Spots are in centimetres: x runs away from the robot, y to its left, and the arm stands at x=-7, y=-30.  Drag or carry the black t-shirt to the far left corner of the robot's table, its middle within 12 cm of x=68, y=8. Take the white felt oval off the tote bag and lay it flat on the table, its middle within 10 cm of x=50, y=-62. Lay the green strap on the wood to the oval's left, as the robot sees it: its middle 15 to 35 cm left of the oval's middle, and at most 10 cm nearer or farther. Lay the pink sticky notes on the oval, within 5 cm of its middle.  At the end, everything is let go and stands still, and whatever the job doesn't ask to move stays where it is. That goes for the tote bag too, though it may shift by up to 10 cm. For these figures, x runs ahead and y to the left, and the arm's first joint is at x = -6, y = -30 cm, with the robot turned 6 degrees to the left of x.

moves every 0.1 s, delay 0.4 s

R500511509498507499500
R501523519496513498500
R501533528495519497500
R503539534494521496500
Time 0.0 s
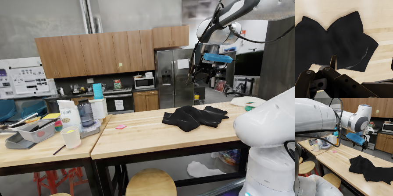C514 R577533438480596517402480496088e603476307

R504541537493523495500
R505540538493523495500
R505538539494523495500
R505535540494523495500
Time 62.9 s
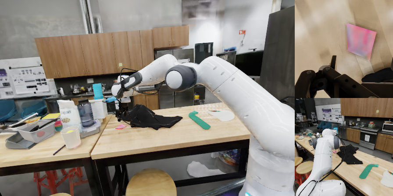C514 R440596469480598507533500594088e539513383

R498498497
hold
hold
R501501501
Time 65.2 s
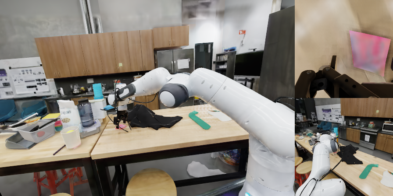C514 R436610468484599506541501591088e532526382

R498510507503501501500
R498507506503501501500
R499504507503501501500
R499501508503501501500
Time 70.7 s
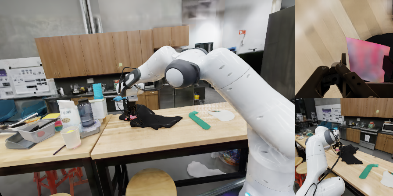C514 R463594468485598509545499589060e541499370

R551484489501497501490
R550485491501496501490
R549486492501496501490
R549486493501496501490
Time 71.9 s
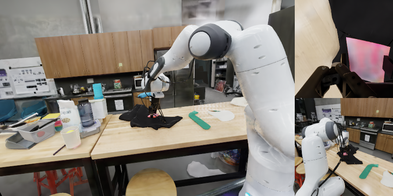C514 R506593468485599507545500589060e562482364

R546489504501496501490
R546489505501497501490
R546490505502497501490
R546490505502497502490
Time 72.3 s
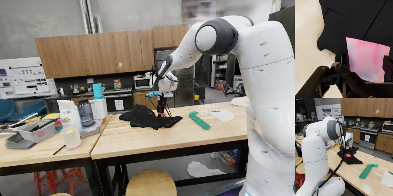C514 R522593470484598507545500589060e569479364

R546490505502497502490
R546490505501497502490
R546490506501497502490
R546490506501496502490
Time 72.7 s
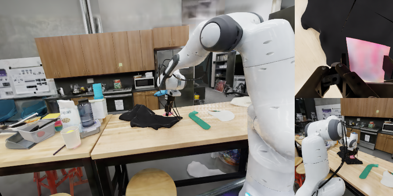C514 R535594472485599508545500589060e574477364

R545491506501496502490
R545491505501497502490
R544491505501497502490
R543491505501497502490
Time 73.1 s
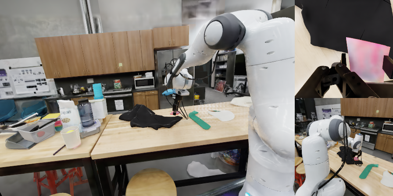C514 R552594474485599508545500589060e579476365

R543491505501497503490
R543491505500497503490
R542491506500497503490
R542492506500497503490
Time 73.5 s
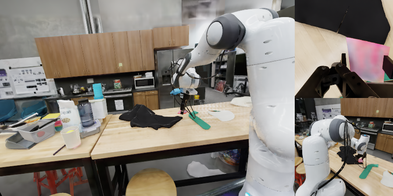C514 R567595476486599509545499590060e582476365

R542493506499497503490
R543494507499497502490
R544494509499497502490
R544494511499497502490
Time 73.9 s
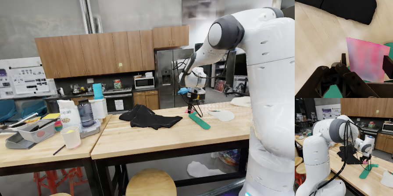C514 R579595478485598510544498590060e584476366

R544493513499497501490
R545493514
R544494514
R544494514499497501490
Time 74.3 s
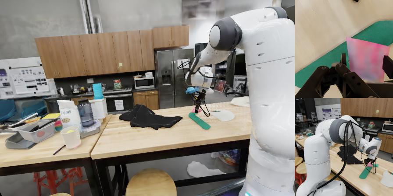C514 R593595479484598510544498590060e586477368

R545494515499497501490e503511522
R545494515499497501490e505512523
R545494515499497501490
R543494515499497502490
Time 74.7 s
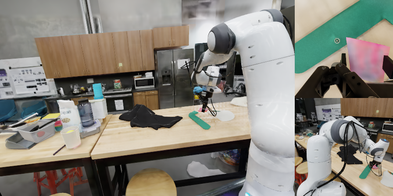C514 R607596481484598510544498590060e586478372

R542495516499497502490
R542495517499497502490
R543496517499497502490
R541502517499496502490
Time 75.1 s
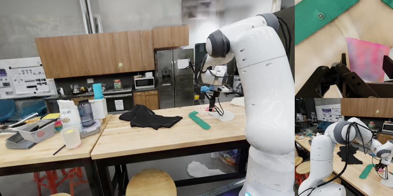C514 R623596482485598509545498589060e588481378

R538506517499496501490
R526506515499496501490
R517510514500496501490
R510511514500497502490
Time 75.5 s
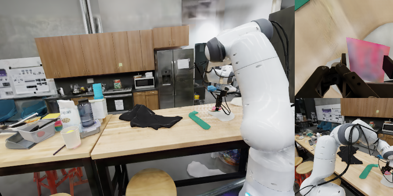C514 R637597484484598509545499589060e590485384

R508511513500497502490
R506505512500497502490
R505503511501497502490
R502502511501497502490
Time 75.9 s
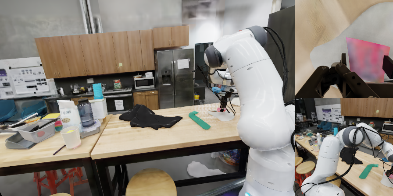C514 R645603486485598508545500589060e591490391

R501501511501497502490
R501501511502497502490
R501501511502497502490
R502501511502497501490
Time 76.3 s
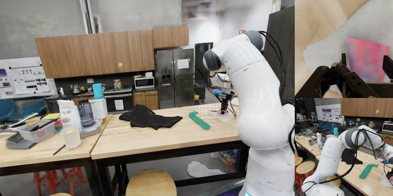C514 R646607486485599507545500589060e592493393

R503501512502497501490
R502499512502497501490
R502496513502497501490
R501494513503497501490
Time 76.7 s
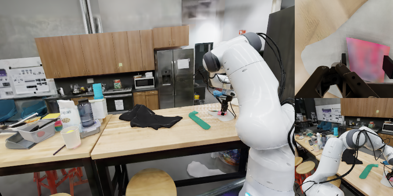C514 R647610486484598507545501589060e592494395

R501494512503497501490
R501494512502497501490
R501493511502497501490
R501494510
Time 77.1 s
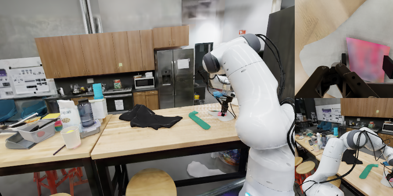C514 R647611486484598506545502589060e592495396

R500495506
R499497502
R498499499
R498499498
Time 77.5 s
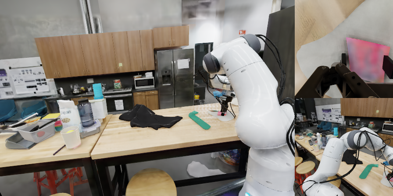C514 R647610489483598508543500590060e593495396

R498500498
hold
hold
hold
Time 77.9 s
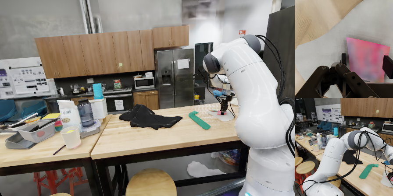C514 R647610489483598508542500591060e593496396

hold
R500498500500500499528
R500497500500500499528
R499488498500500499528
R498479496500500500527
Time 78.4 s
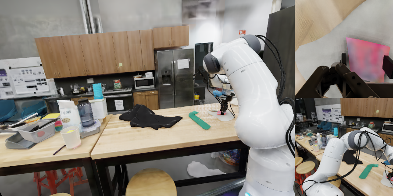C514 R647610489482598508542500591060e593496396

R496466492500500500518
R495455488500501499508
R493449486
R490448483
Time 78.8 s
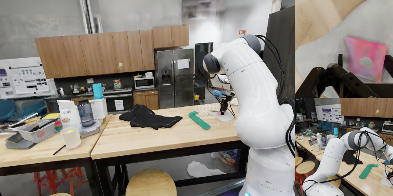C514 R647608490482598509542500591084e593494395

R488450481
R488453479
R488454478
R488455478
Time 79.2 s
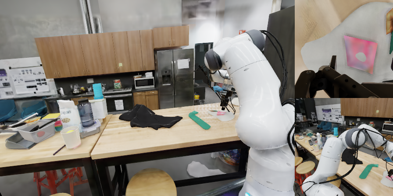C514 R647596489483598510541498591088e593490391

R489469481
R491484484
R494496486
R496503487497501500500
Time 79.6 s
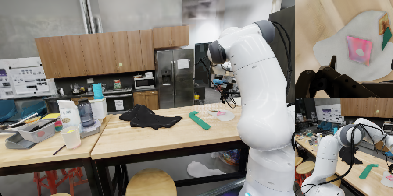C514 R645580487483598510541498591088e594484383

R496504488497501499500
R497503490
R497501492
R497499495
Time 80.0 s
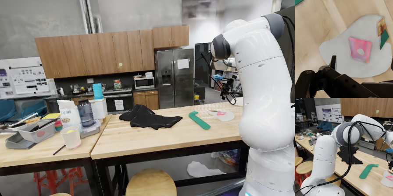C514 R644576485482598510541498591088e594482379

R499498497
hold
hold
R501500502
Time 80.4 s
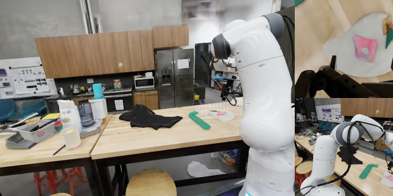C514 R643578483483598507542501591088e594481379

R501501503
R501502503
R501502503
R501502503
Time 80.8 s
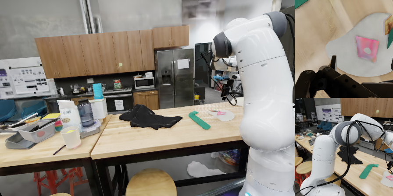C514 R643577482482598508542501591088e594481378

R501501502
R501501502
R501501501
hold
hold
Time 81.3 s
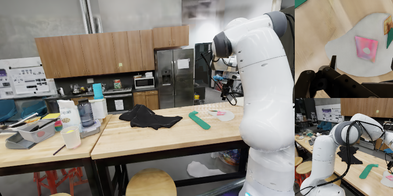C514 R643577483483598508542500591088e594481378

hold
hold
hold
hold
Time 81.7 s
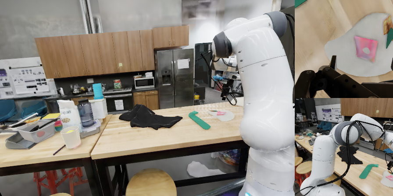C514 R643577483483598508542500591088e594481378

hold
hold
hold
hold
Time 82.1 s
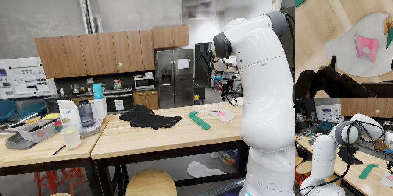C514 R643577483483598508542500591088e594481378

done
